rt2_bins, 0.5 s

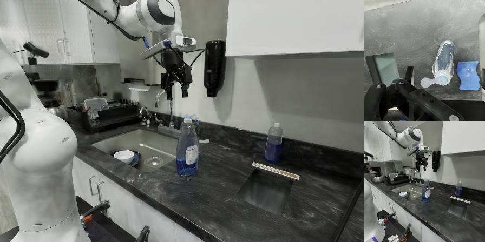R 414 -74 457, -10 -19 -98, 27 94 -21, 88. Camera -118 -450 558, 80 53 -27, 56 -83 1

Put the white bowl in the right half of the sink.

0 132 169 128 128 128 144 112
